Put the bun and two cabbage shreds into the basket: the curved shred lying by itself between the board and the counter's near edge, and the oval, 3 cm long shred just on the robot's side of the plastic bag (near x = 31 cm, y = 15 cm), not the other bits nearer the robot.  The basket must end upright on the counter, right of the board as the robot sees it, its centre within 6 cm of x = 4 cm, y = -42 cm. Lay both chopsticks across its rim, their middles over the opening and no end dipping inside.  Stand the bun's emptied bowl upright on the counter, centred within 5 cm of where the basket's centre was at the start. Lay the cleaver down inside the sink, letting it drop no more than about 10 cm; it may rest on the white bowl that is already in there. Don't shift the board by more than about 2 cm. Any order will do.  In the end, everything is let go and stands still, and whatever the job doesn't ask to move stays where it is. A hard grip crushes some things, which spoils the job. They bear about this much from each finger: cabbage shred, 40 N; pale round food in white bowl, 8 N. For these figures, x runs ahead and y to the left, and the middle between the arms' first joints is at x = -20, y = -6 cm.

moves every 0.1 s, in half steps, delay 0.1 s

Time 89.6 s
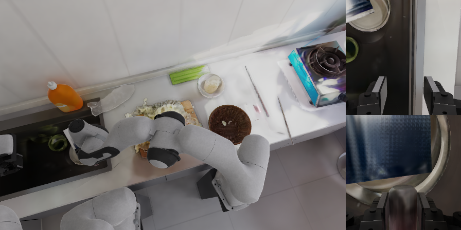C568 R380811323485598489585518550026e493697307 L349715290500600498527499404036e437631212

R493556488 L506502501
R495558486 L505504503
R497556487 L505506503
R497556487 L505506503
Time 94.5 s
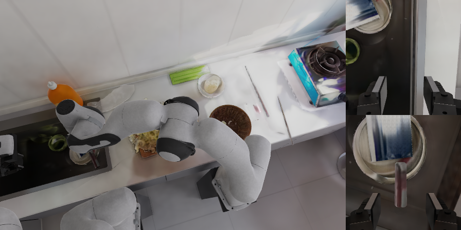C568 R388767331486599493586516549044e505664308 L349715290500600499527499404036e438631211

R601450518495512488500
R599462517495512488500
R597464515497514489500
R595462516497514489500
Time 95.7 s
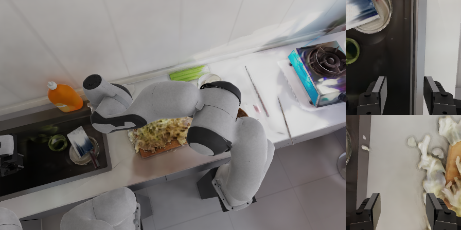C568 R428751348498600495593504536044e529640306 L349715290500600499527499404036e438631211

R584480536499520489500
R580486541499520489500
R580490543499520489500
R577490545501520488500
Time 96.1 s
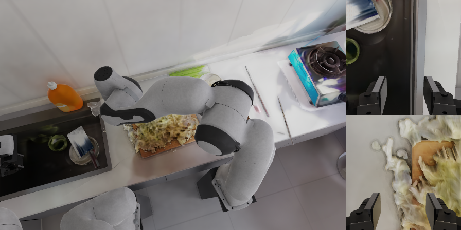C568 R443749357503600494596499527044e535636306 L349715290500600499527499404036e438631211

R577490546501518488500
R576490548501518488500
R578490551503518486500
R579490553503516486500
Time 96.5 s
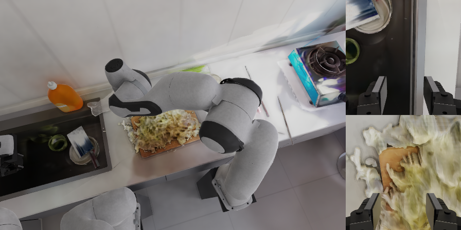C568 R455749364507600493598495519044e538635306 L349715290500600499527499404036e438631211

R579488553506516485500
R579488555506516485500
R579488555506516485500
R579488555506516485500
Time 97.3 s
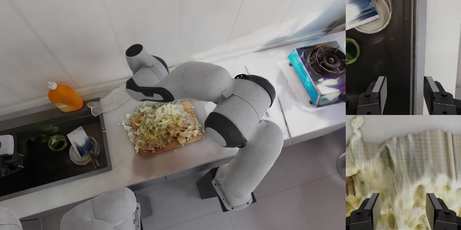C568 R479749382516598493599484506044e544633309 L349715290500600499527499404036e438631211

R576490557506516485500
R576490557506518485500
R576490557506518485500
R578496557506518483500
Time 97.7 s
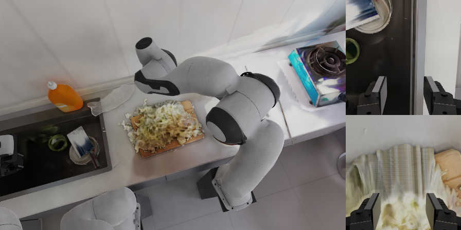C568 R490749389520598492598480499044e546633310 L349715290500600499527499404036e438631211

R578500557506516483500
R579504555504516483500
R577512555504516484500
R577518555504516484500
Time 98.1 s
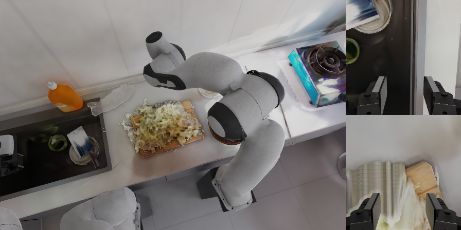C568 R505750396524597492597475492044e548633313 L349715290500600499527499404036e438631211

R576522557504516483500
R576526559504516483500
R575528561504516483500
R574528564506516483500
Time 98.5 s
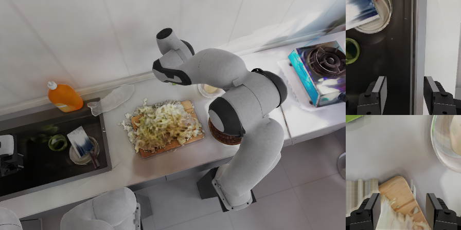C568 R518753402528595490594470485044e549634315 L349715290500600499527499404036e438631211

R571532568506514483500
R569536571506514483500
R562536574508514485500
R539530564507510487500
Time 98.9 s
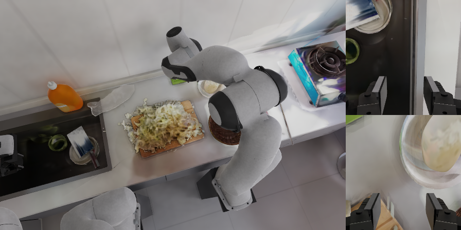C568 R529756407532594488592466480044e549636319 L349715290500600499527499404036e438631211

R522536559507508489500
R509540552507504489500
R504542550507504489500
R504542549506504491500
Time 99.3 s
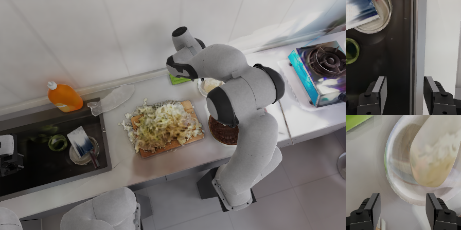C568 R534762410533594488591465478044e549638323 L349715290500600499527499404036e438631211

R502538548506504491500
R503532546506504491500
R501526544506502491500
R498520541506502491500
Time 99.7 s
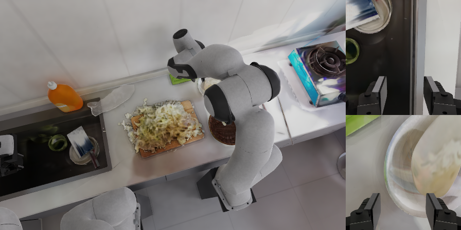C568 R535766412534593487591464477044e547640325 L349715290500600499527499404036e438631211

R496520540506502491500
R496520540506502493500
R496522540508502494500
R494518540508502494500
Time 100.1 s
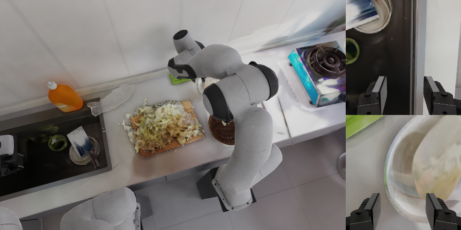C568 R536768412534593487591464477044e547641326 L349715290500600499527499404036e438631211

R493514535506502493500
R494510533506502493500
R492508533506502493500
R491506535506502493500
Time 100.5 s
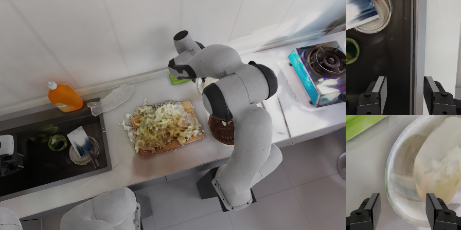C568 R536768413534593488590464477044e547642327 L349715290500600499527499404036e438631211

R491506535506502493500
R492506531506502493500
R492506523503502495500
R493504513
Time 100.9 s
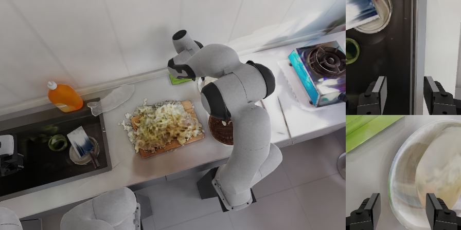C568 R536770416536593490589463475044e546643329 L349715290500600499527499404036e438631211

R495498503
R499494498
R502490492
R502492492
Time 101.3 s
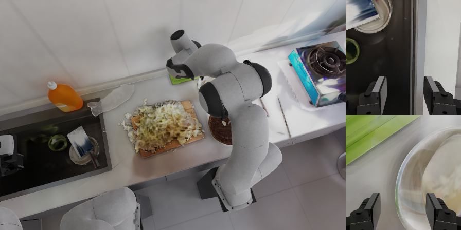C568 R535770418537592490589462475044e545645330 L349715290500600499527499404036e438631211

R502492492
R502494492
R500494494
R500494494
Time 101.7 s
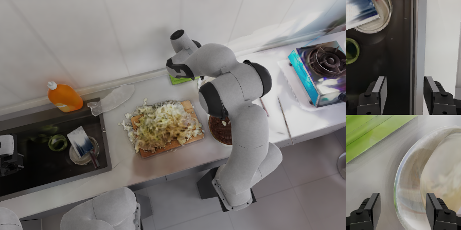C568 R535770417537592489589462475044e545645330 L349715290500600499527499404036e438631211

R500494494
R501494494
R501496494
R501498494
R501502494
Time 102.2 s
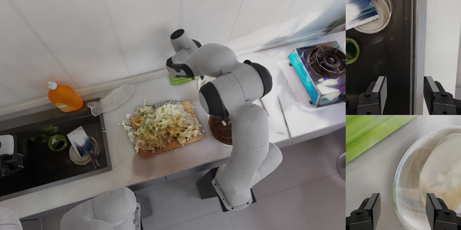C568 R535769417537592490589462475044e545644330 L349715290500600499527499404036e438631211

R501502494
R501502496
hold
hold
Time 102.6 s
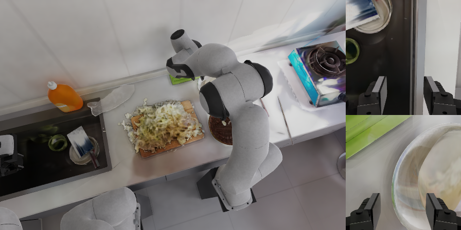C568 R535769417537592489589462475044e545644329 L349715290500600499527499404036e438631211

hold
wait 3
R498516500500498500486
R499530498500498500486
R500542498502498500487
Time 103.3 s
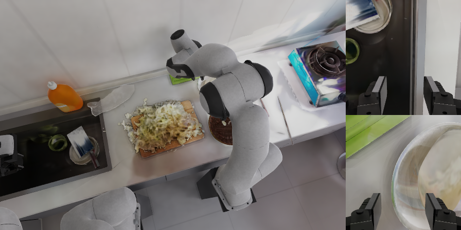C568 R535770416537592489589462475030e545644329 L349715290500600499527499404036e438631211

R502548500
R503544505
R502544507
R503540511
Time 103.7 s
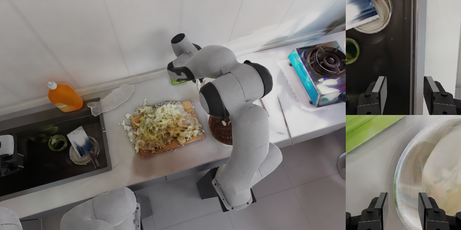C568 R535774414536593490590462476030e545645330 L349715290500600499527499404036e438631211

R503540513
R505540514
R505540514
R507540514
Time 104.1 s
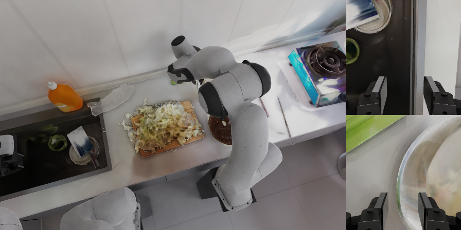C568 R535777414536593490590462476030e544646331 L349715290500600499527499404036e438631211

R507534514
R506528516
R504522516
R504520516
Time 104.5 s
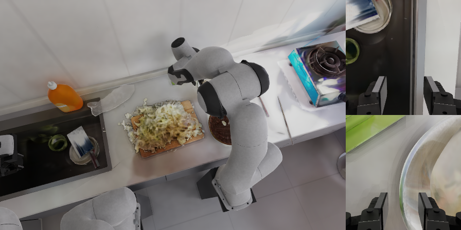C568 R535779414536593490590462476030e544646332 L349715290500600499527499404036e438631211

R504518516
R504518516
R504518516
R503514513
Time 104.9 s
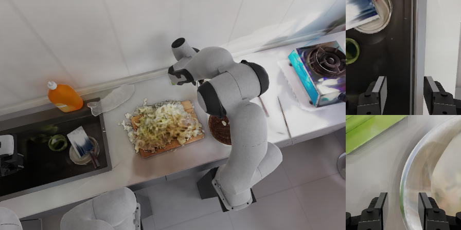C568 R536780414536593490589462476030e543647332 L349715290500600499527499404036e438631211

R501508513
R498502510
R496498507
R498496501
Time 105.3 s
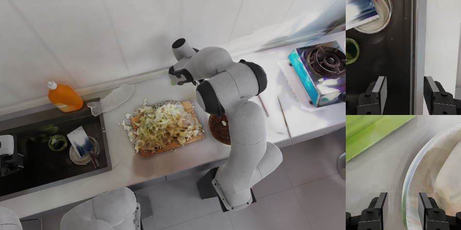C568 R536781416537593490589462475030e543648334 L349715290500600499527499404036e438631211

R499496498
R499496496
R500498494
R500498494
R500498494
R501498494
R501496494
R501496496
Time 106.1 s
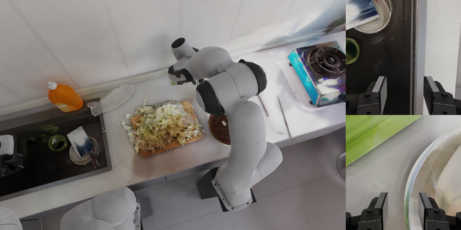C568 R536781416537593490589462475030e543649334 L349715290500600499527499404036e438631211

R501496496
R500496498
hold
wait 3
R500496498500500500470
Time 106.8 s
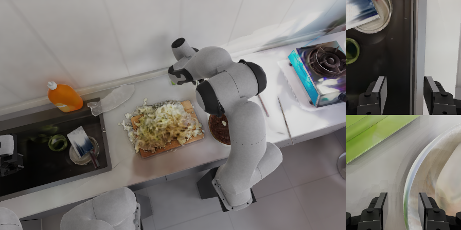C568 R536781416537592490589462475029e543649334 L349715290500600499527499404036e438631211

R500496498500500500470
R500496498500500500472
R500498498500500500486
R498500500500500502495
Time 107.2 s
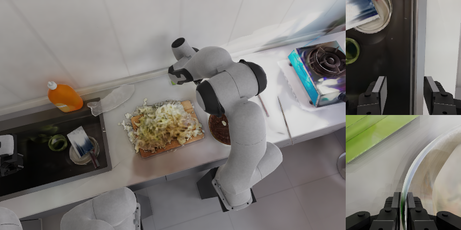C568 R536781416537592490589462476006e543648334 L349715290500600499527499404036e438631211

R500500500500500500494
R500500500500500500494
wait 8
R500484500
R500470500
R502426490500498500494
R505386481500496500494
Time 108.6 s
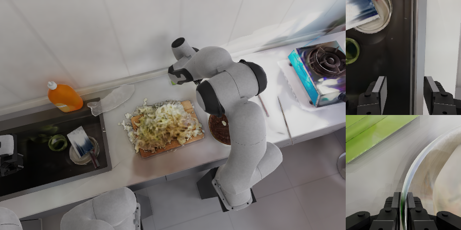C568 R536778416537592490589462475006e545645331 L349715290500600499527499404036e438631211

R513370448500482502494
R522372413500470502494
R528396390499464504494
R531420378497466503494
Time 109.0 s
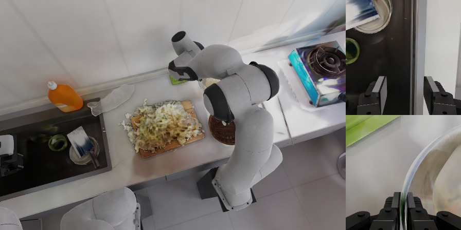C568 R538763410538592494591462482006e550638322 L349715290500600499527499404036e438631211

R530436384497466505494
R531450394498468514494
R531460403500470523494
R532464407501474527494
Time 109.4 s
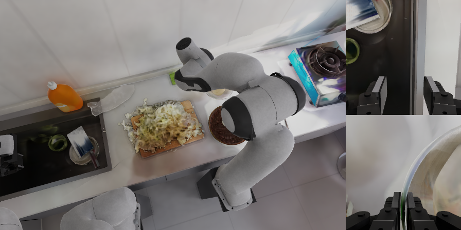C568 R542755394535593496593465495006e559629306 L349715290500600499527499404036e438631211

R536464406502476532494
R537464404501478535494
R533464403500480539494
R529464402500480541494
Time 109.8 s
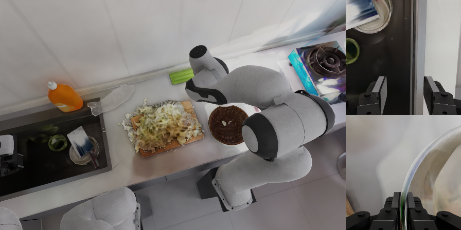C568 R549751379523597498597477505006e572625288 L349715290500600499527499404036e438631211

R527462404502480542494
R522462406502480542494
R519462408503482546494
R519462410502482550494
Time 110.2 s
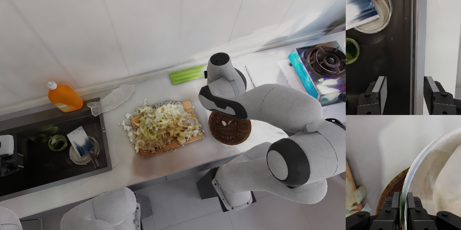C568 R554748366507600497599494513006e585627270 L349715290500600499527499404036e438631211

R515468425500488556494
R511472441499492562494
R505478456498494565494
R502480468496496565494
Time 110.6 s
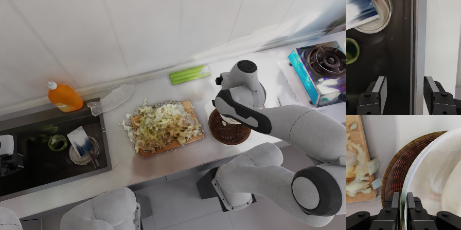C568 R558746356481598493597520516006e596633257 L349715290500600499527499404036e438631211

R497482479496498555494
R495482488499498543494
R494484492500498541494
R494486492499498543494
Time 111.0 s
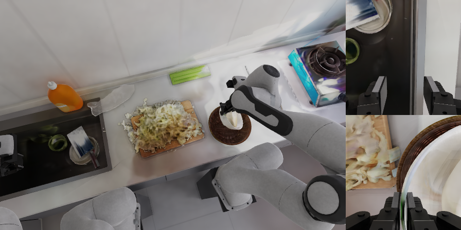C568 R559746353464593490592537515006e602637252 L349715290500600499527499404036e438631211

R499492489498500547494
R501498490498500549494
R500500492500500549494
R499502496499500551494
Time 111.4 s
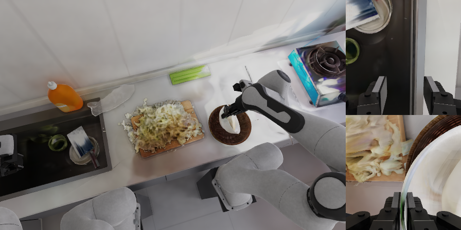C568 R561749348445582487581557513006e607640252 L349715290500600499527499404036e438631211

R500500500498502549494
R505498505498502549494
R513494514496502547494
R522492520497502545494
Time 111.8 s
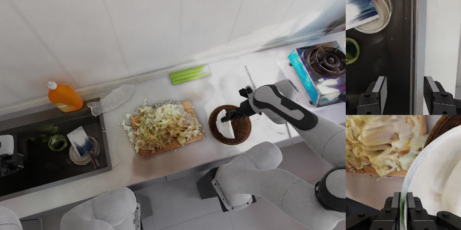C568 R560750345429569485568572512006e612643254 L349715290500600499527499404036e438631211

R528490526495500544494
R536490528493500542494
R540490529493500542494
R544490530494502540494
